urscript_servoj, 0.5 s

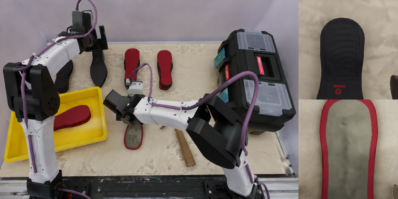R joints 57 124 87 -33 31 54, 300 50 22, 58 -3 -81, -5 -100 0, 90. L joints -8 133 114 -21 -14 -12, 616 254 114, 77 14 -63, 18 -98 0, 89. Camera 0 -7 694, 49 -1 -87, -1 -100 0
servoj([1.0032, 2.1595, 1.5133, -0.5711, 0.5424, 0.9458]) # right
rq_move(2) # right
servoj([-0.1425, 2.3224, 1.9954, -0.3626, -0.2490, -0.2032]) # left
rq_move(3) # left

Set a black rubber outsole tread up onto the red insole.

servoj([0.9851, 2.0215, 1.5185, -0.7028, 0.5221, 0.9069]) # right
rq_move(0) # right
servoj([-0.1416, 2.3618, 1.8389, -0.1631, -0.2337, -0.1839]) # left
rq_move(0) # left
